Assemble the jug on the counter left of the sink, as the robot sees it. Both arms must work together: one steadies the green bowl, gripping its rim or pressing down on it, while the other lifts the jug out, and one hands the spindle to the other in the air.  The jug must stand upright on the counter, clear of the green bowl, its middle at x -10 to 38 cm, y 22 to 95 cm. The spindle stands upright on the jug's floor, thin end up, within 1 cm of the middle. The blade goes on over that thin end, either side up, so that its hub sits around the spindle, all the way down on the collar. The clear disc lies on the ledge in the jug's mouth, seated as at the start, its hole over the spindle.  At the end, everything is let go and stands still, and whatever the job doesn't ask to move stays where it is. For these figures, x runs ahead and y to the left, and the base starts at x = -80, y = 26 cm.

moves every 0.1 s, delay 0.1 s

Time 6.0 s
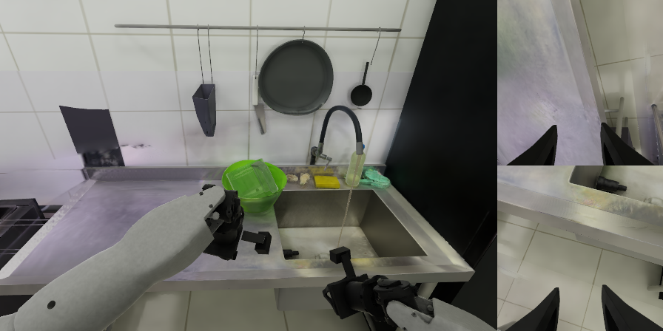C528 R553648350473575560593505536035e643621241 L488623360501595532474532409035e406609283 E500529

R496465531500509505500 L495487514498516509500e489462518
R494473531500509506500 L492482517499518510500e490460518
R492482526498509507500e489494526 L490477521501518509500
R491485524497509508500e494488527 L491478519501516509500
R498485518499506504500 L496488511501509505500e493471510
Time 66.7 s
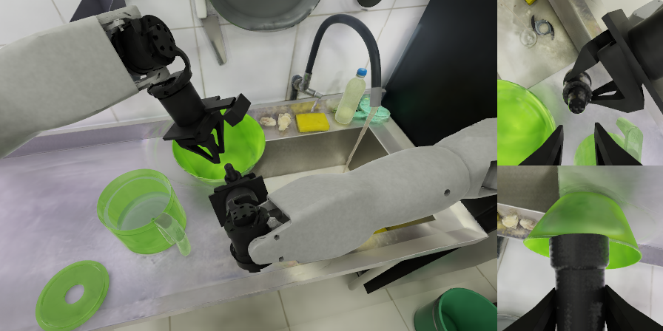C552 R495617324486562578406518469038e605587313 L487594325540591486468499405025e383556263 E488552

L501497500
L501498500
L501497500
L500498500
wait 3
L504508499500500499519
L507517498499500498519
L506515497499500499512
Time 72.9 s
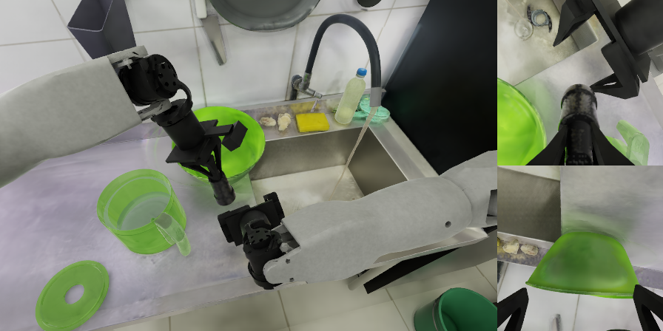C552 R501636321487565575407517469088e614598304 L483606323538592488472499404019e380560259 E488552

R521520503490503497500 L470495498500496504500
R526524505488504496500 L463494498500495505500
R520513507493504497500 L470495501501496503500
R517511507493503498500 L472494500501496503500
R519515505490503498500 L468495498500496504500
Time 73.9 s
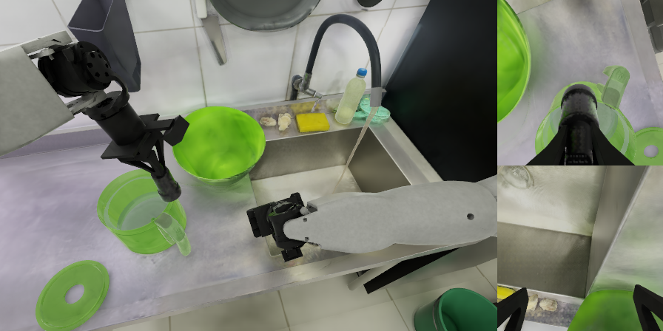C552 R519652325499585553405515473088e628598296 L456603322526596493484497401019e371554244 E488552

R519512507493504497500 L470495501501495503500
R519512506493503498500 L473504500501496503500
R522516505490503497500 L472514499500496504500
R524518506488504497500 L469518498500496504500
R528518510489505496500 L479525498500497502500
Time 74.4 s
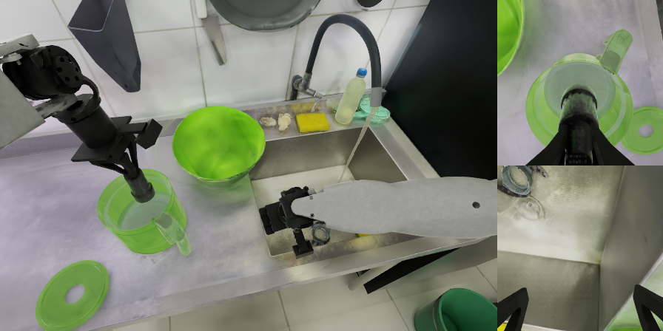C552 R529660327505593537404515475088e632596294 L441605323520598496491498400019e368554237 E488552

R526518508489505497500 L489533499e499519493
R525518507489504497500 L497540498e501522498
R517511505493503498500 L500531497
R517512506493503498500 L500532496
R520515507490504498500 L501532499
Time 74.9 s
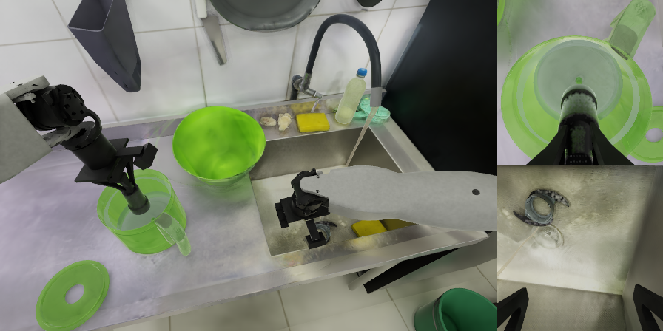C552 R540668330512597520403516479088e636594292 L436619322519598496494498400019e367560234 E488552

R524518507488504498500 L501536501
R519512508494503498500 L501527498e503517501
R519513509494504500500 L501513497e502513500
R521517510490505501500 L502504498
R528521514489506501500 L501501499
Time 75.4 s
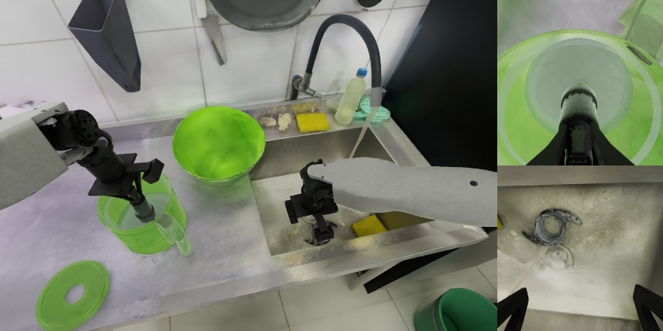C552 R549676333513599503403514482088e638593290 L436630322519598497493498400019e368566233 E488552

R521513512494505500500
R518512512495505502500
R519515514493505504500
R525519518491507504500
R519513512495505501500
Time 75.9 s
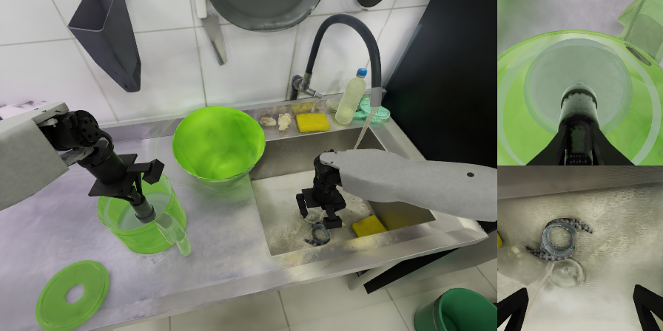C552 R559684340508599488401507489088e639593289 L437630322519598497493498400019e368566233 E488552

R517513512495505502500
R516516512493505505500e497497504
R521519517493506504500e495498506
R517512514496504501500
R506511507498502501500
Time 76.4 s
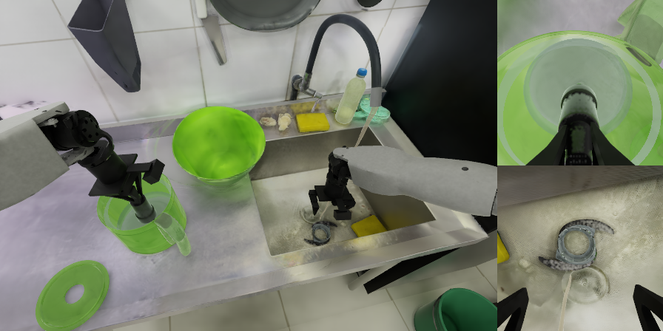C552 R571694346502597476400502499088e639594290 L437630322519598497493498400019e368566234 E488552

R498514499
R496516496
R499515494499500501500
R500512496
R501509498
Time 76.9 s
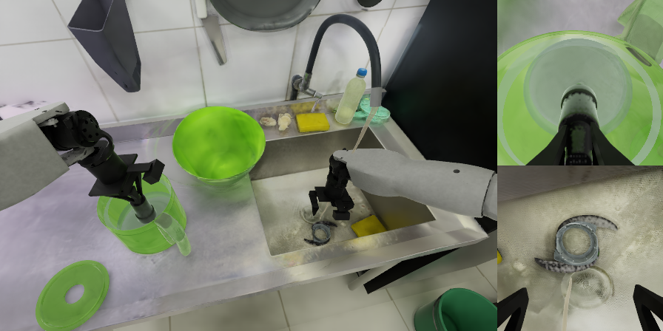C552 R571699346499597475400499500088e637596290 L437630322519598497493498400019e368566234 E488552

R501508499
R499507498
R499508497499500500500e496499503
R500508497
R500503500
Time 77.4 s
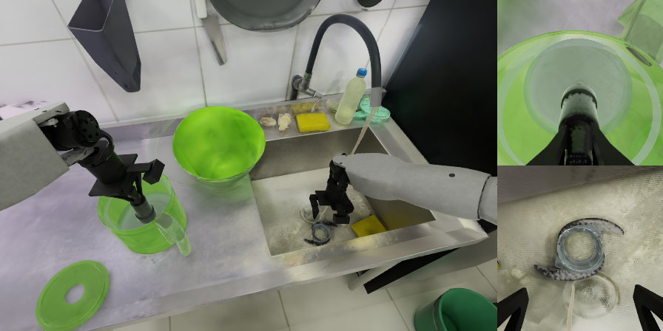C552 R572704345499597474400500500088e636597290 L437630322519598497493498400019e368566234 E488552

R497498503
R497497502
R498498501
R498498501
hold
hold
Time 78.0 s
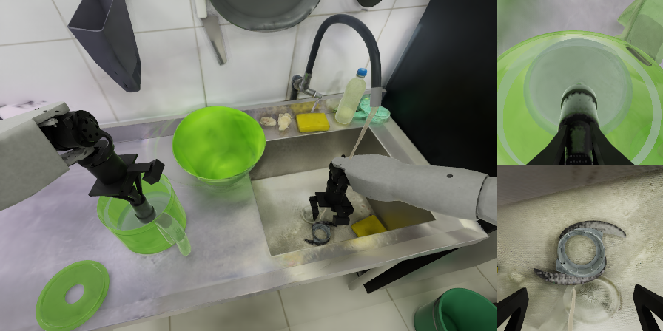C552 R572705345499597474400499500088e636597290 L437630322519598497493498400019e368566234 E488552

hold
hold
R500509498 L500505500
R500519496 L500512500501500501500
R500523494 L500515499
R500524489498501500500 L501514498
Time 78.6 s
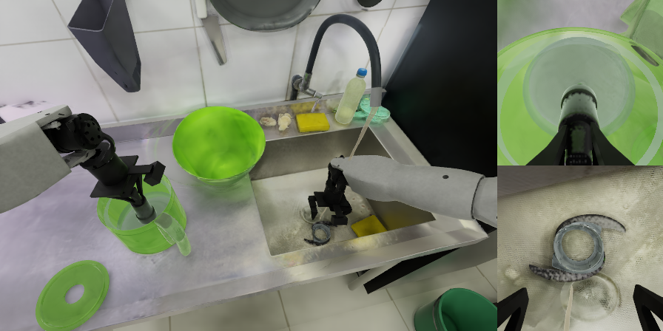C552 R571708346499597475400499500088e634599290 L436633322518598497493499400019e368567234 E488552

R501521491 L501512499
R502517494 L501510501
R501515494 L500506500
R501515494 Le501505498
R501515494 Le501504498
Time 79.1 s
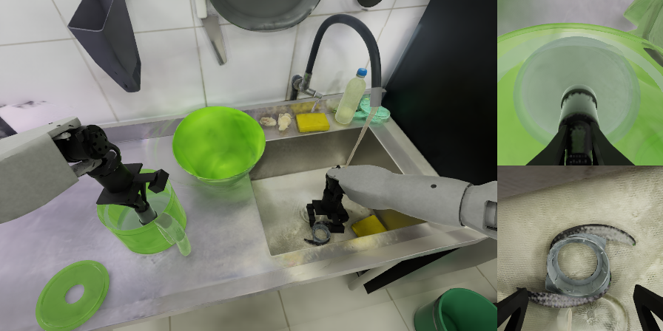C552 R571716343498597474400498501088e631603290 L437638322518598498493499400019e368569234 E488552

R501513494
R501510495 L500502497
R500506496
R501506497
R501507497
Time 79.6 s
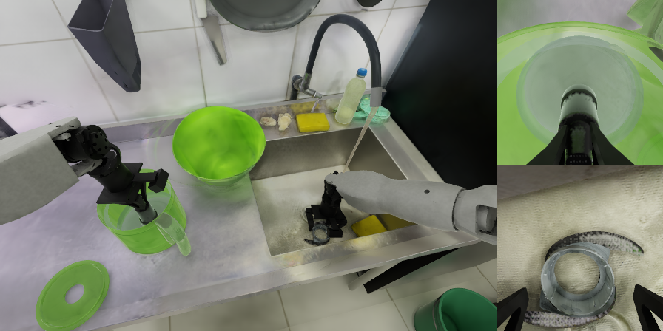C552 R571721342498597474400498501088e630606289 L437638323518598498493499400019e368570233 E488552

R502508496
R501508495
R501506496
R501503498
R501501499
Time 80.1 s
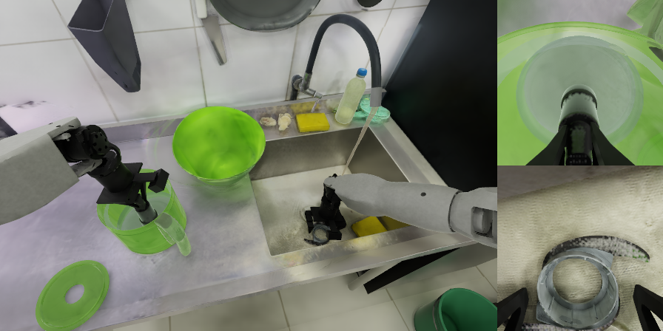C552 R571724341498596474400498501088e629607289 L437638323518598498493499400019e368570233 E488552

hold
R501500499
R502500498
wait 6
R500499500500500500494 L500499500500500500524
R500499500500499500494 L500499500500500500524
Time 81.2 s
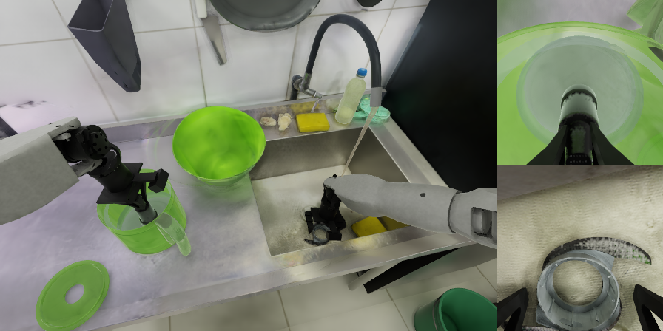C552 R571724341498596474400499501086e629607289 L437638322517598498493499400025e368570233 E488552

R499499500500500500488 L500498501500500500516
R500499500500500500488 L500497502
R500499500500500500488 L500498501
R500499500500500500488 L500498501
R499499500500500500488 L500498501
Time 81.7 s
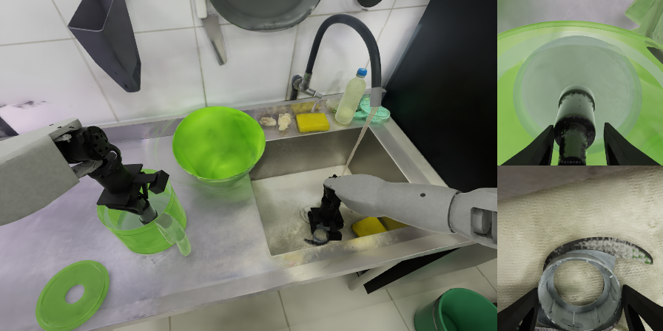C552 R571724341499597474400499501063e629607289 L437638322517598498493499400041e368570233 E488552

R500499500500500500488 L500498501
R500499500500500500488
R500498500500500500494
R499499500500500500494
R500499501500500500494
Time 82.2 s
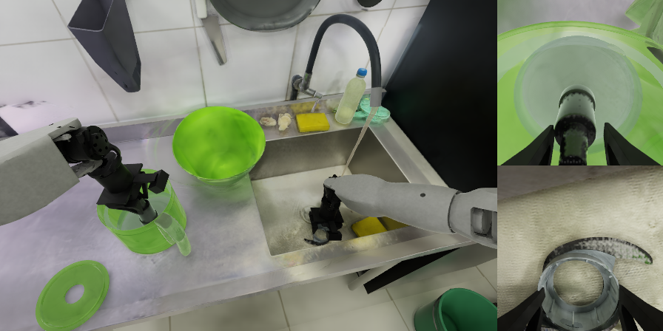C552 R571724341499597474400499501059e629607289 L437638322517598498493499400041e368570233 E488552

R500499500500500500504
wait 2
R500486501 L500493500
R500474502 L500488500
R498464503501499501500 L500484500
R498459509503499501500 L501482501
R498472509 L501488500
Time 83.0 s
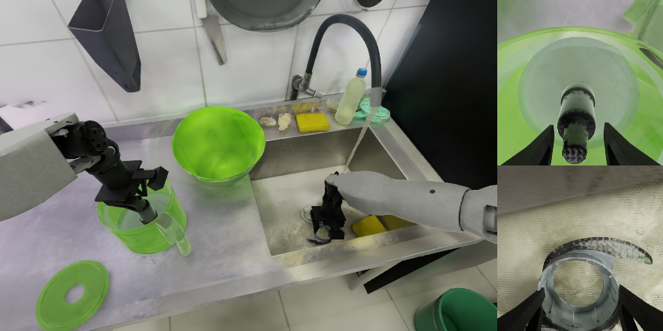C552 R571717339500596473400500499059e633603288 L437635322517598497493499400041e368569234 E488552

R491467505506496503500 L500479499
R483456502509492504500 L500467498
R479452498509491505500 L493466492
R483456504509493505500 L486473487501498502500
R486460505508494504500 L481482478499498502500
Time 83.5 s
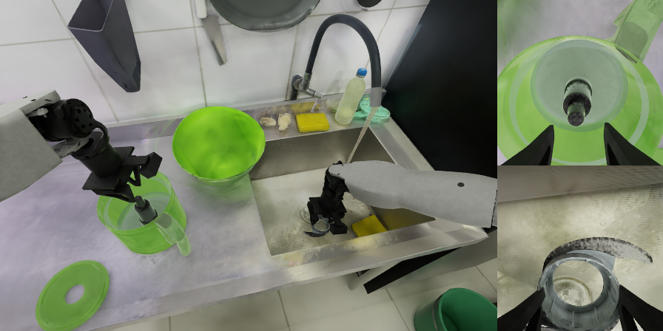C552 R563698340496599484401494489059e640595287 L436623321517598498493499400041e367565232 E488552

R493476501505497502500 L487490484
R494476499505498502500 L485495482499499502500
R490469495507497502500 L481497476499499503500
R487462493508496503500 L478498470499499503500
R493473499506498502500 L481499480499498502500
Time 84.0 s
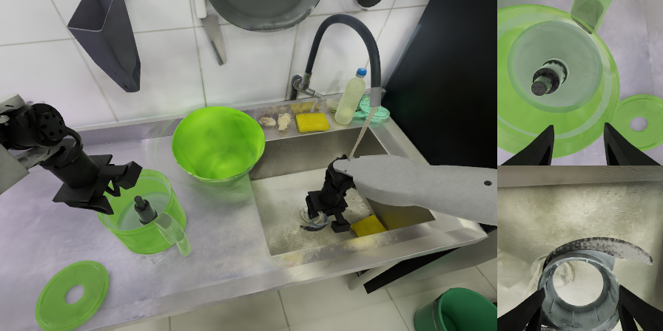C552 R558685339492600494402491482059e645590285 L428620311514599496494497400041e364562222 E488552

R496475495505500501500 L481499481499498502500
R496471489506501501500 L482499477499499503500
R494464483507501502500 L479498470498499503500
R496475490505501501500 L482498479
R498476490505502501500 L482498480500498502500
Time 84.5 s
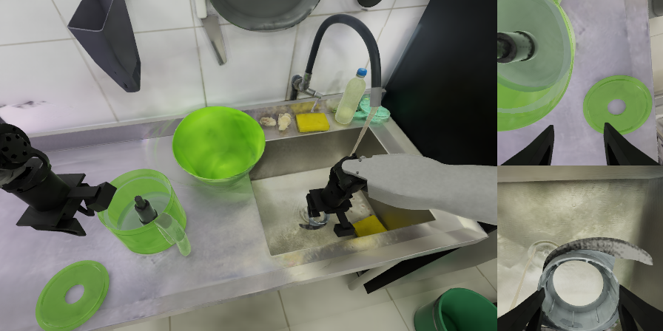C552 R555672334490599505402491481059e651585281 L419620300510599494497495400041e361560208 E488552

R499473485506503501500 L481498476500499503500
R496467478507503501500 L478499470499499503500
R499478487504502500500 L482499479499498502500
R497478488504503501500 L483500481499498502500
R495472486505505501500 L483502476498499502500
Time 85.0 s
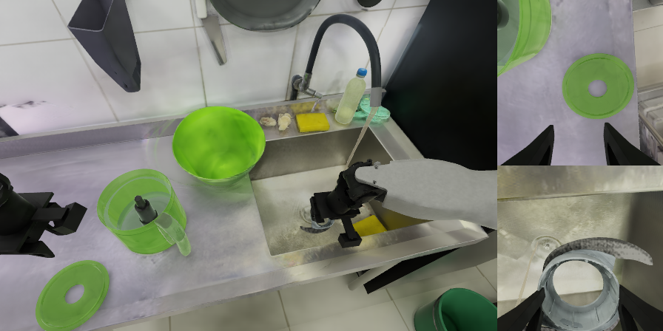C552 R554661326490599514401492485059e656581277 L409619290506600494500494400041e361557195 E488552

R490465480505505501500 L479503470498499503500
R493477487503503501500 L482502479499498502500
R488479493501504501500 L489513485499498501500
R482475493500507501500 L492525488
R476468494501508501500 L491532485498500501500
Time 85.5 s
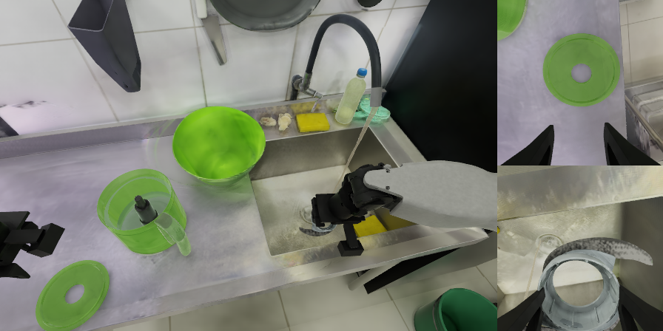C552 R551650320492598519400493495059e657579277 L402623282503600493502493400041e361556185 E488552

R478478494501503503500 L492519488
R477484499498504502500 L495520495
R473483503495507501500 L499528500
R465479506495508501500 L500537500
R472483506498504502500 L503525498
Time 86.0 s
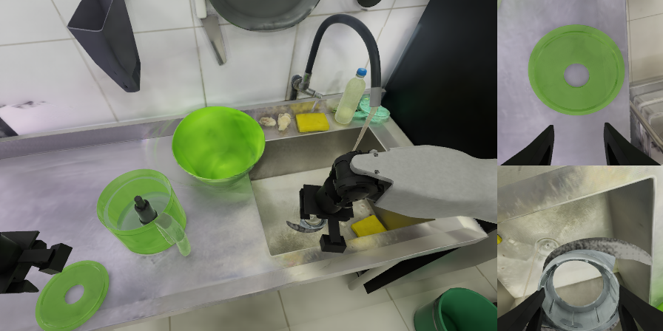C552 R540640318493599515401491507059e649581285 L399636279502600492503492400041e361557184 E488552

R474487506497505501500 L502523500
R472488507494508501500 L500528502
R464486510493508501500 L500536501
R472487508497504502500 L504525498
R474487507497504501500 L503509500
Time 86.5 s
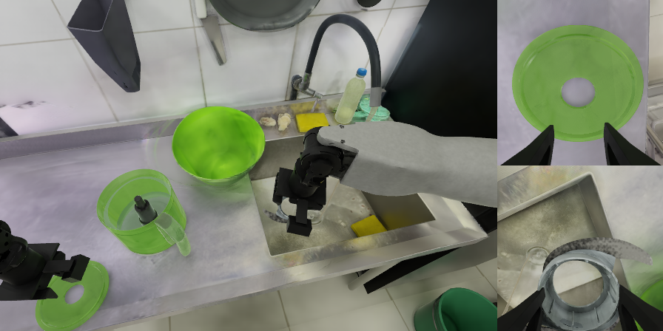C552 R526635321492599507402491519059e636584297 L399651279503600491503491400041e361560188 E488552

R472487508494507501500e473490523
R464485509492508501500e466488527
R472484510497505501500
R473484510498505501500
R471486508495507501500
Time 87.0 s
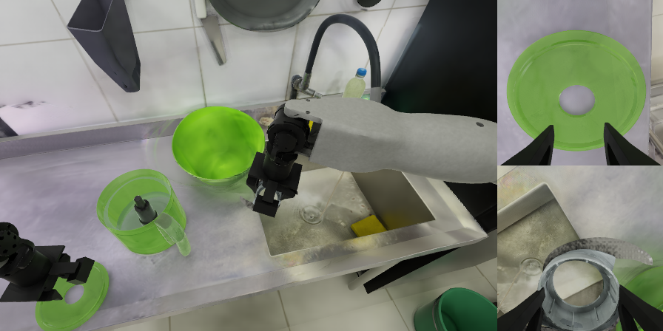C552 R513629325491600499405492530059e623582307 L400652279503600491502491400041e361560189 E488552

R465485508492508501500e468485521
R474488506496505502500e479479517
R474483509498505501500
R470482510496507501500
R463485509493508501500
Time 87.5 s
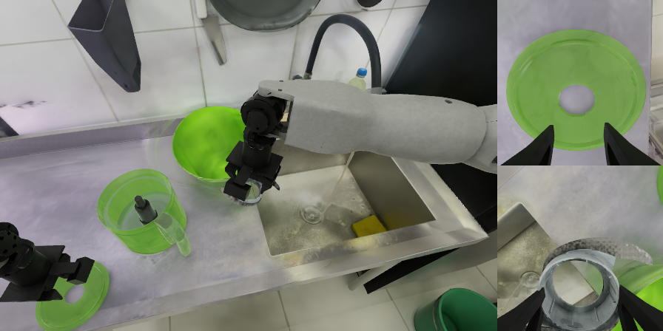C552 R501625328489599490410495542059e613578313 L400652279503600491502491400041e361560189 E488552

R473490503496504501500e477484512
R474491501497503501500e478480512
R470486505497504500500
R462483507497506501500
R472489501498503501500
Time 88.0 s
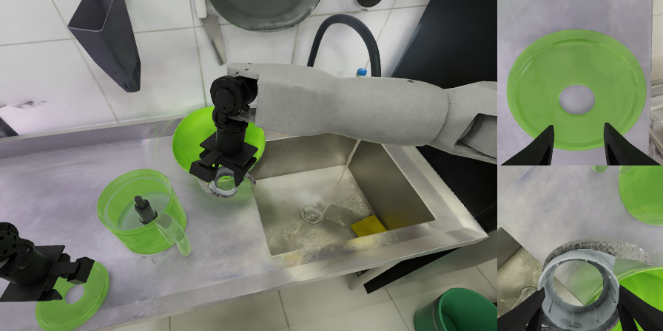C552 R486621330487598483414498552059e600574319 L400652279503600491502491400041e361560189 E488552

R474493497498501501500e477486508
R469494497497502500500e472483508
R463489503499503500500
R470488500
R472493495499500501500
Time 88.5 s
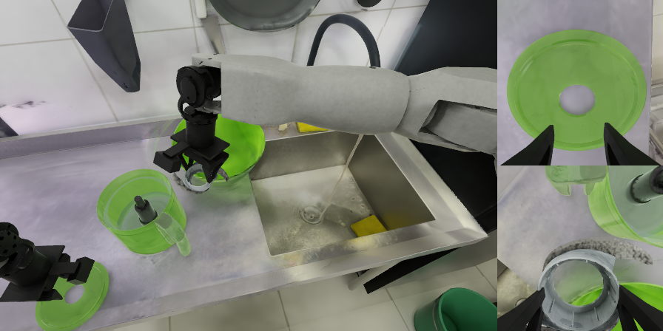C552 R471618330485597480417499555059e586570323 L400652279503600491502491400041e361560189 E488552

R469496493
R463497494e465488503
R472496493e475485503
R474493494
R468492495
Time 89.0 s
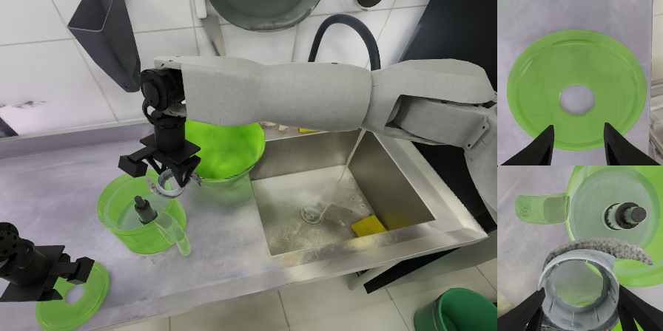C552 R458618327486596478416500555059e572568324 L400652279503600491502491400041e361560189 E488552

R465496495
R473496492
R478496492
R479497495
R481497499e482491499
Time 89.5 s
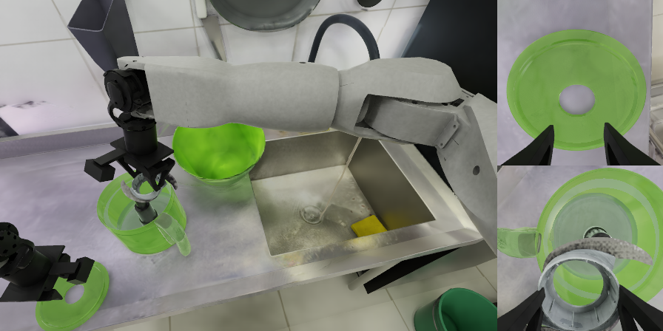C552 R444617324485596478416500555059e560567323 L400652279503600491502491400041e361560189 E488552

R485496498e485490499
R487494497
R489495498
R490496499
R491497498
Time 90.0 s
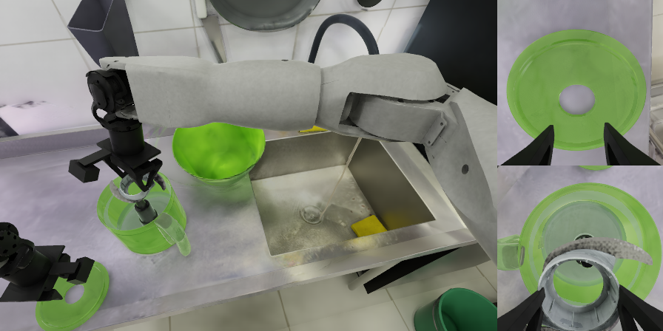C552 R439617324485597478417500555059e554565323 L400652279503600491502491400041e361560189 E488552

R491497498
R491496498
R494496499
R497497499
R499496500
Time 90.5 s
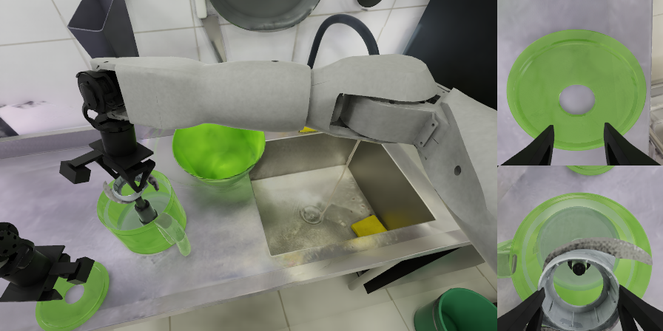C552 R436617323485597478417500555059e551565322 L400652279503600491502491400041e361560189 E488552

R499496500
R500497500
R500498500
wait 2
R501506499 L500499500500500500494
R502514498 L500499500500500500494
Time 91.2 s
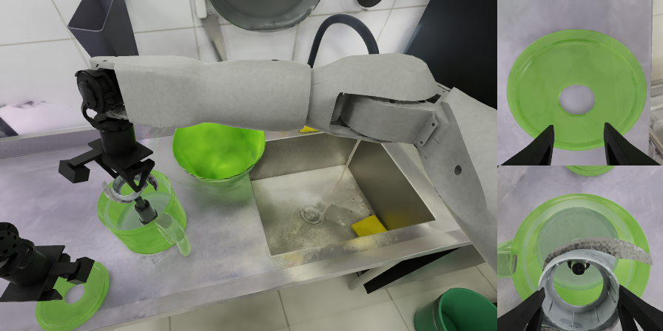C552 R436617323485597479417499555059e551565322 L400652279503600491502491400040e361560189 E488552

R503520498 L499509500501500501488
R504523497 L498519499501500501488
R503521498 L499523497500500501488
R502517499 L502522496499500500492
R501514500 L502516499
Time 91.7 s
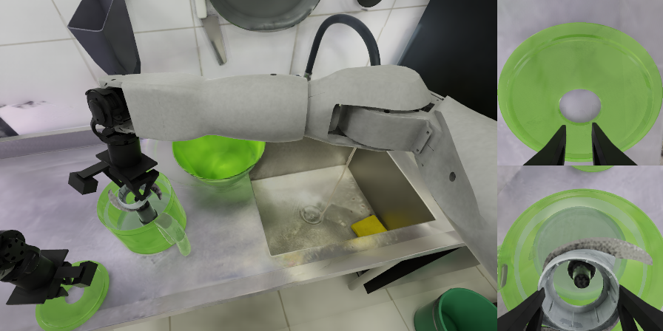C552 R436625322485596478417500556059e551569321 L398659279501600493503493400019e361561190 E488552

R501514500 L502513499
R500509500e500511497 L501507499
R500508500e500512497 L502507498e501506499
R500510499 L501507499e501506499
R501510499 L502512496
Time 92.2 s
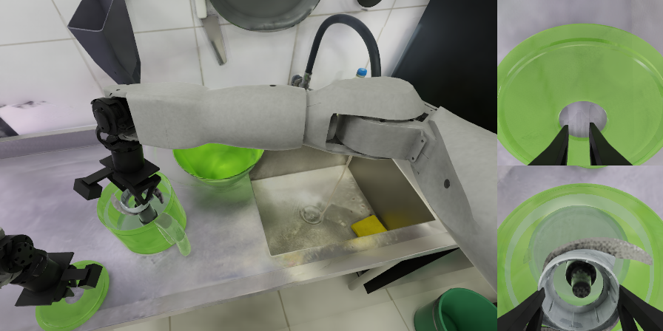C552 R436629322484596479417499556059e552573321 L398662280501600494503494400017e361563191 E488552

R500509500 L503514491
R500509501 L503507493
R500509501
R500507499
R500504499
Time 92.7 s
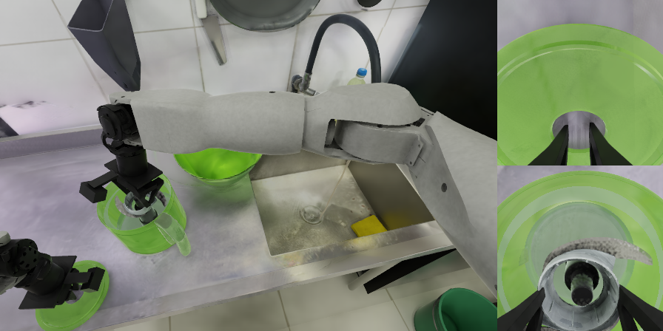C552 R436633323485596478417499556059e552576320 L398666278501600493503493400017e361564192 E488552

R499502499e499506498
Re500505498
R500501498
hold
hold
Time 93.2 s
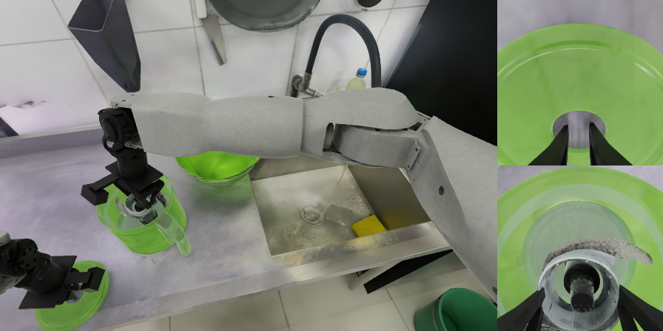C552 R436635322485597479417499556059e551577320 L398666278501600493503493400017e361564192 E488552

hold
hold
hold
hold
hold
R499499500500501500507 L500499500500500500531
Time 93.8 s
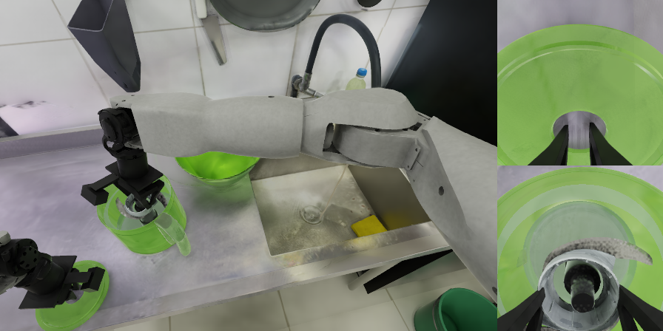C552 R436634322485596479417499556059e551577320 L399666278501600493503493400017e361564192 E488552

R497499501 L500499500500500500531
R498500501 L500499500500500500520
R498501500 L500499500500500500516
R499504500 L500499500500500500516
R499505500 L500499500500500500516
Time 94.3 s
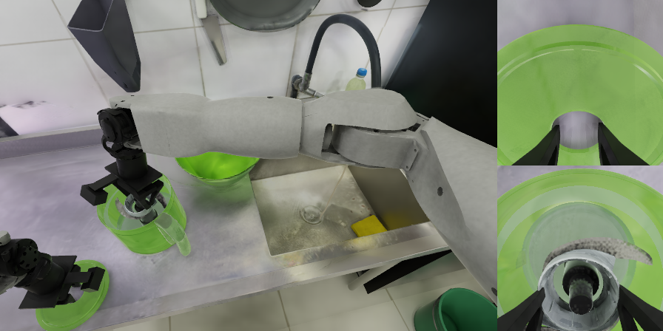C552 R436635322485596478417500556059e551578319 L399666278501600493503493400031e361564192 E488552

R500507500 L500499500500500500516
R500506500 L500499500500500500516
R500506500 L500499500500500500516
R499506500 L500499500500500500516
R499504500e499507497 L500499500500500500516
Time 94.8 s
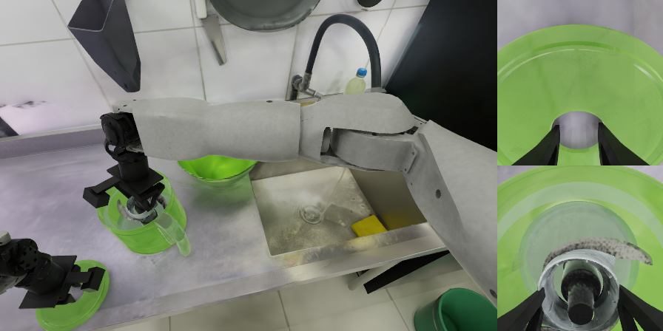C552 R436638322485596478417500556059e551580319 L399666278501600493503493400031e361564192 E488552

Re499506498 L500499500500500500516
L500499500500500500516
L500499500500500500516
L500499500500500500516
L500499500500500500516
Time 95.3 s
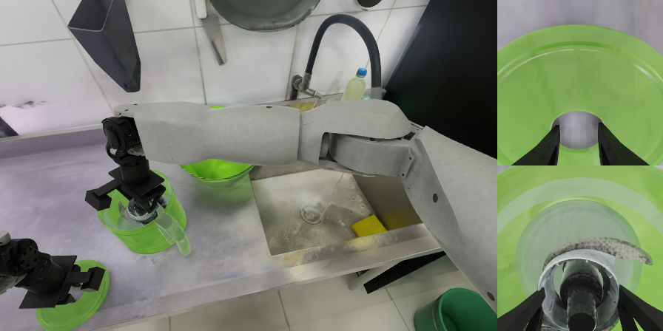C552 R436639322485597479417499556059e551582318 L399666278501600493503493400031e361564192 E488552

L500499500500500500516
R500503500 L500499500500500500516
R500508500 L500499500500500500516
R500511500 L500499500500500500516
R499513499 L500499500500500500516
R500509498 L500499500500500500516
R500507498 L500499500500500500516
R500507499 L500499500500500500516
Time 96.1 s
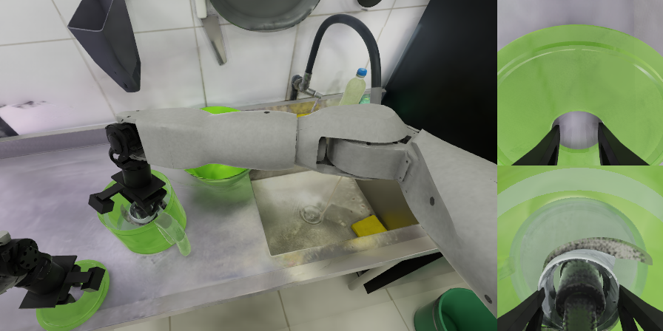C552 R436644322485596478418500557059e550584317 L399666278501600493503493400031e361564192 E488552

R499507500e499509496 L500499500500500500516
R499507500e499510495 L500499500500500500516
R500509497 L500499500500500500516
R500509497 L500499500500500500516
R500505499 L500499500500500500516
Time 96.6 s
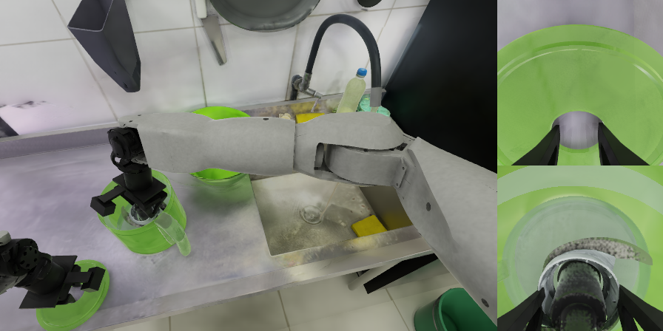C552 R435646322485596478418499557059e550587316 L399666278501600493503493400031e361564192 E488552

L500499500500500500516
L500499500500500500516
L500499500500500500516
L500499500500500500516
R500499500500500500514 L500499500500500500516
R500499500500500500513 L500499500500500500516
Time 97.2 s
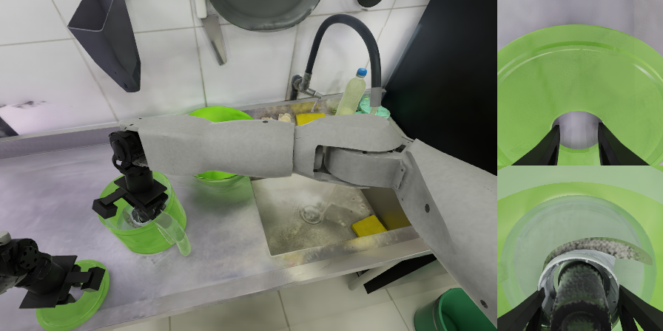C552 R435648322485596478417500556061e550587316 L399666278501600493503493400031e361564192 E488552

R500499500500500500508 L500499500500500500516
L500499500500500500516
L500499500500500500516
L500499500500500500516
L500499500500500500516
L500499500500500500516
R500493500 L500494500500500500516
R500487500 L500489500500500500516
R501485500 L500475500501500500516
R500483501 L499463501502500500516
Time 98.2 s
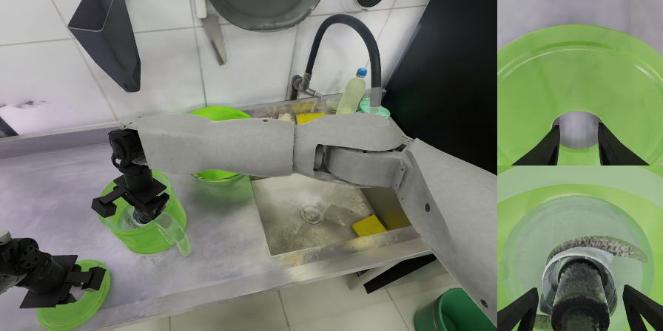C552 R435646322485596478417500556071e549587316 L400664278502600492502492400031e361564191 E488552

R500487501 L496464502503499501516
R501489501 L495464501502499501516
R501489500 L498463499501500500516
R501487499 L498460500502500500516
R501476500 L496452502503499501516
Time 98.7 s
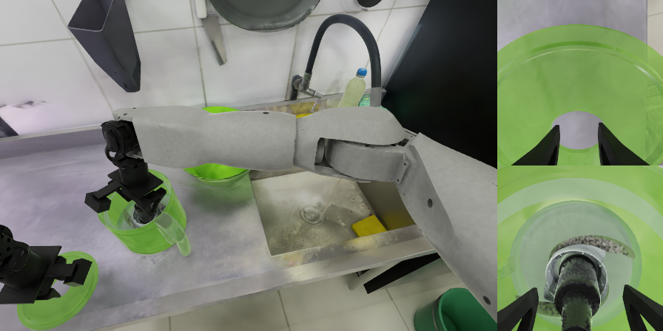C552 R434640322485597479417499556071e549583317 L399645279501600495501495400031e361559185 E488552

R501467500 L497446500503499501516
R501456502 L501442504503499501516
R502450503 L504442508503499501516
R517456506 L514453521503500500516
R531463509e531470513 L523462531503500500516
